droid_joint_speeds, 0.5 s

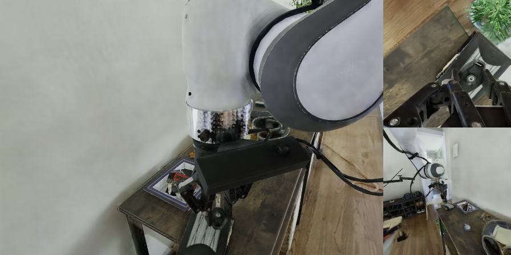R joints 4 19 16 -127 -12 147 66, 524 197 82, 2 0 -100, 61 79 1, 34. Camera 380 452 396, 53 -73 -43, -83 -56 -8

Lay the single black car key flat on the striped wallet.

[0.00, 0.09, -0.01, 0.00, -0.05, 0.08, 0.03, 0.95]
